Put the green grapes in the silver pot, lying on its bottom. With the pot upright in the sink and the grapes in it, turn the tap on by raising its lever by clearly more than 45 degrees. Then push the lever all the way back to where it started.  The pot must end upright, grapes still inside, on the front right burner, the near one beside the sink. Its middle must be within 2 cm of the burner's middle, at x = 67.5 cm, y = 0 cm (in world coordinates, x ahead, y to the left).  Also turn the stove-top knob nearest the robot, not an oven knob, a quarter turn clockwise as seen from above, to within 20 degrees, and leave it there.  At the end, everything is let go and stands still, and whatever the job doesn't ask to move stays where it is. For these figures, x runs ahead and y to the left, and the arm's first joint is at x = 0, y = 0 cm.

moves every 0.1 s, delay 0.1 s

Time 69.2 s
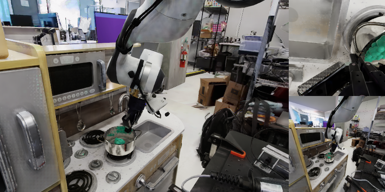C521 R485606412474597502456490411006e536474324

R499509499
R499509500
R499508500
R499509501
R498509501
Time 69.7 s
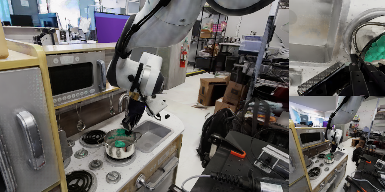C521 R486609412475597502456490411006e536476324

R498508501
R498505502
R499504502
R500504502
R500504501
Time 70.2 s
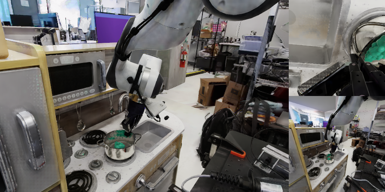C521 R485610412475597502456490411006e536477324

R500504501
R501504500
R500500500
hold
hold
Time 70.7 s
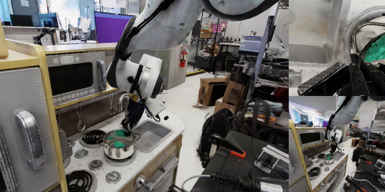C521 R485610412474597501456489411006e536477325

hold
R500500500500500500522
R500500500500500500522
R500500500500500500520
R500499501500500500511
R500498502
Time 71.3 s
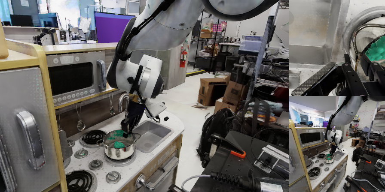C521 R485611412474596501456489411027e536477325

R500498502
R500498502
hold
hold
hold
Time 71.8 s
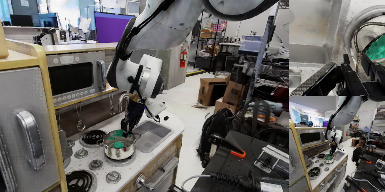C521 R485611412473596501456489411028e536477325

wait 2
R504489499
R507478499
R511463499
R515450496
R519441490
R522436485
R519451481497500499500
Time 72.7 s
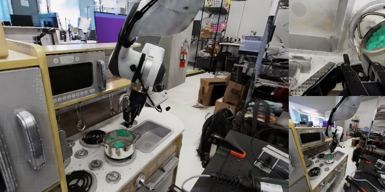C521 R486599417473596504456492411028e537470324

R515469479496500499500
R512486479496500499500
R511496481496500498500
R510499484497499498500
R508498486497499499500
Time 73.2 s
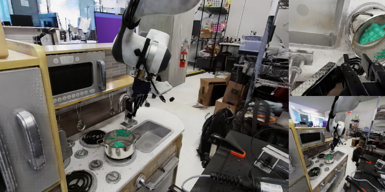C521 R489589415473596504456491411028e539461321

R505496489
R503494493
R501494497
R500496499
hold
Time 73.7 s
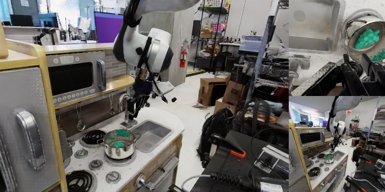C521 R491589412474597501456489411028e540459320

hold
R500503502
R499503502
R499503502
R499502502
R499502502
R499502502
R499502502
R499502502
R499502502
R499502502
R499502502
R498501502
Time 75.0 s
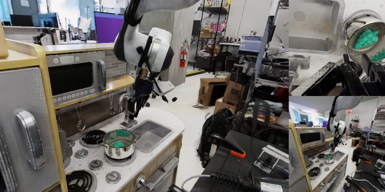C521 R491588411474597501456489411028e540459320

R498500502
R498500502
R498500502
hold
hold
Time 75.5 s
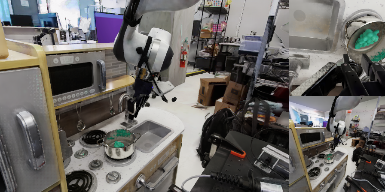C521 R491589412474597501457489410028e540459320

hold
hold
hold
hold
hold
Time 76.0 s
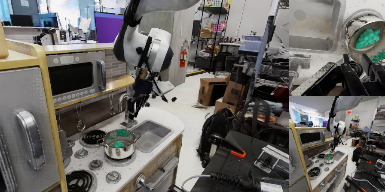C521 R491589412474597501457489411028e540459320

hold
hold
hold
hold
hold
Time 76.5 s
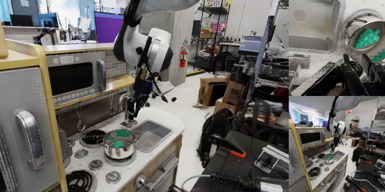C521 R491589412474597501457489410028e540459320

hold
hold
hold
hold
hold
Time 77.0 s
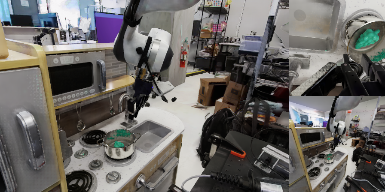C521 R491589412474597501457489411028e540459320

done
